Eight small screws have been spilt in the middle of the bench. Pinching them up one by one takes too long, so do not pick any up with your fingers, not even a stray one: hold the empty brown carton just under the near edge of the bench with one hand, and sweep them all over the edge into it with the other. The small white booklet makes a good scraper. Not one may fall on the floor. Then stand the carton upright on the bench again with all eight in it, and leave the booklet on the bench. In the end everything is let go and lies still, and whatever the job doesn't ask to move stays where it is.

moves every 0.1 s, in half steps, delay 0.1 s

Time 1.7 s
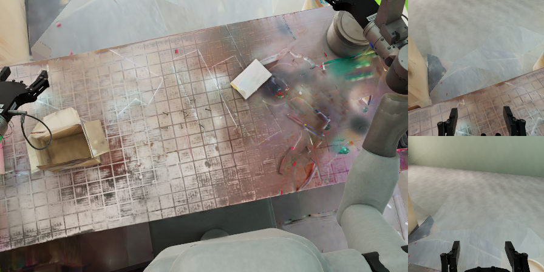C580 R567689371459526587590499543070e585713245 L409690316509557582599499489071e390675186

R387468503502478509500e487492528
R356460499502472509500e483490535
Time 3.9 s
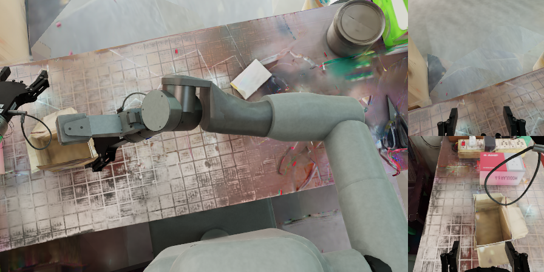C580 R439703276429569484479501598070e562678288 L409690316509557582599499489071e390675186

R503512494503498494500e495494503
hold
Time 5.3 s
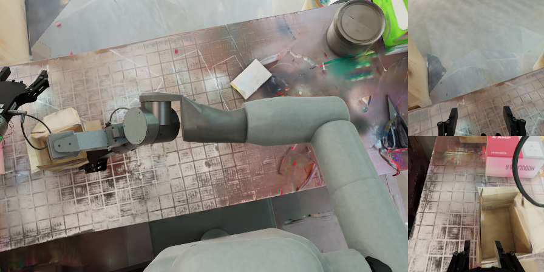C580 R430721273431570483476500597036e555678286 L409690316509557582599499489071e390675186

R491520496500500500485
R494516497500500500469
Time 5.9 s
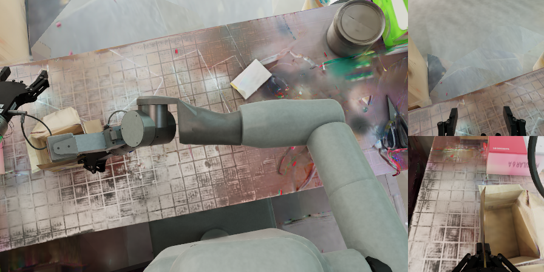C580 R428724273431571483476500597002e554679286 L409690316509557582599499489071e390675186

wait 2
R500502498e501490504
R500492498e501486506
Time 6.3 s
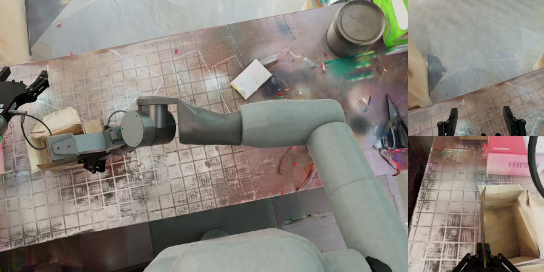C580 R428724273431570483477500597002e554679286 L409690316509557582599499489071e390675186

R502484500
R502466502
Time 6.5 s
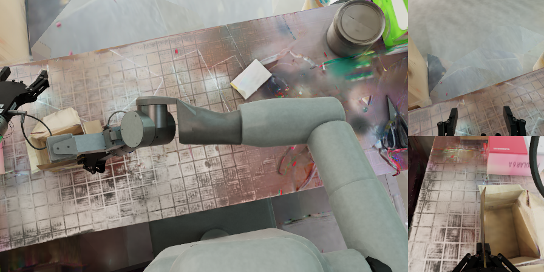C580 R429723273432571483476500597002e554678287 L409690316509557582599499489071e390675186

R500452502
R498462502
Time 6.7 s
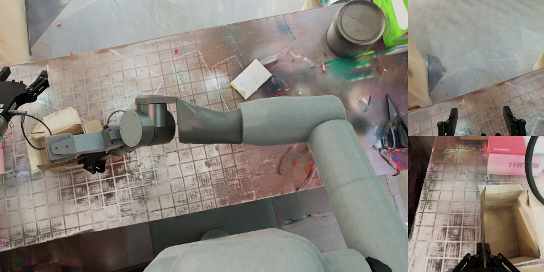C580 R429720273432571483476501597002e554677287 L409690316509557582599499489071e390675186

R498480502
R498492502
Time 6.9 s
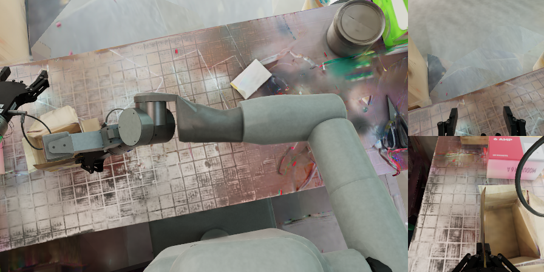C580 R429718272432571483476500597002e554676287 L409690316509557582599499489071e390675186

R498492502
R498494502
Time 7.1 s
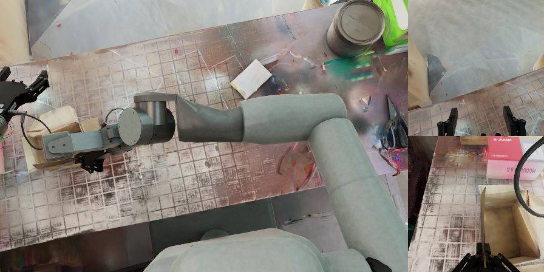C580 R429718273431571483476500597002e554676287 L409690316509557582599499489071e390675186

R498496502
hold
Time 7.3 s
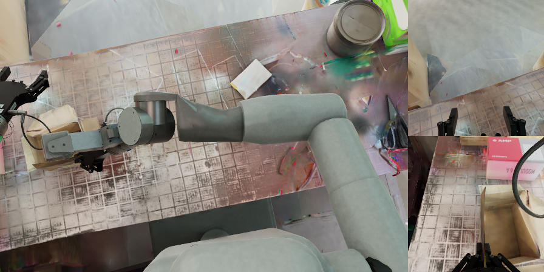C580 R429717273431571483476500597002e554676287 L409690316509557582599499489071e390675186

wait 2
R531498500 L516506501498502500500
R560498497498498502498 L532510502498506502500
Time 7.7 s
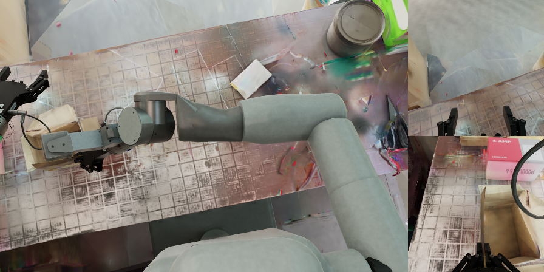C580 R430717272431570483476500597002e556676288 L409690316509557582599499489071e390675187

R577502500 L546512505497508504500e484462509
R578502498496498499498 L550514503497508504500e479452512
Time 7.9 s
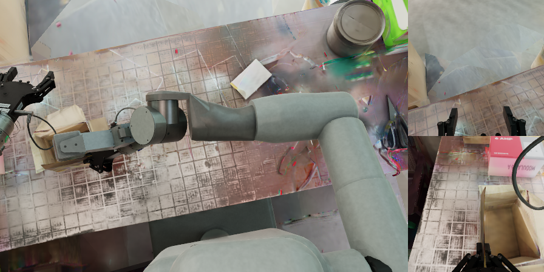C580 R438717273431570482475500597002e563676288 L414691316511558581599499487071e388672188

R578502496 L553518502495510503500
R551502499 L535512500496508501500
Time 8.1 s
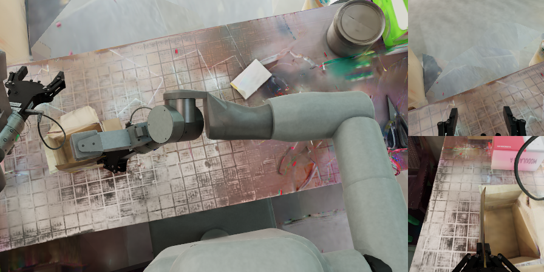C580 R445716272431570481475502597002e569677289 L419693316513559580599500483071e387668189

R551502498498498500498e553488502 L528508503498506502500
R564500496e567484500 L536510505498506502500
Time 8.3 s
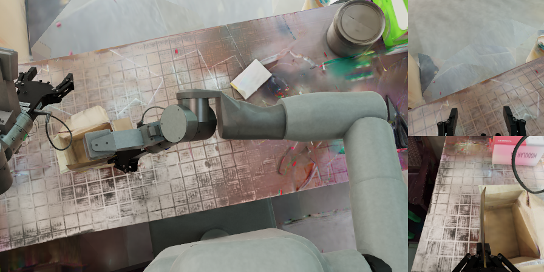C580 R449716271431569479474503596002e575676289 L421694317515560579598500482071e386667190

R579504503498498500498 L544512502497508504500
R553504500 L530504502
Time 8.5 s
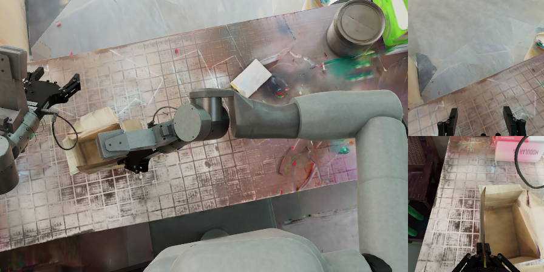C580 R457716272431569478473503596002e581674289 L426696317516561578598501479071e386666192

R553504500 L532506504498506502500
R564500496498498500498 L542512504498506502500
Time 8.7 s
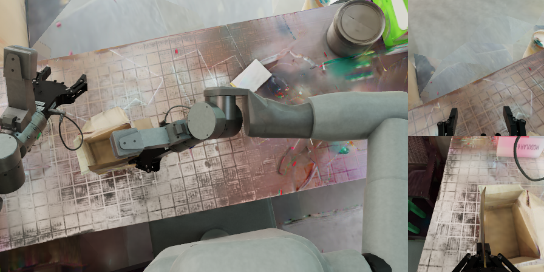C580 R461716272431569478473503596002e587673287 L428697317517562577597502478071e386668194

R578502498 L552512506498508500500e504524531
R551504501 L536506503498506500500e500504520
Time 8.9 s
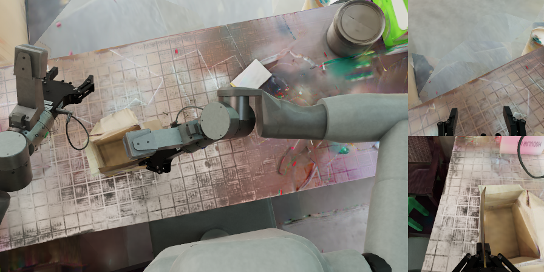C580 R468716271431569477472504596002e593672286 L433698317518563576597501475071e386670197

R551504499500498500498 L540508504498508502500
R564502496498496502498 L556516505497510504500
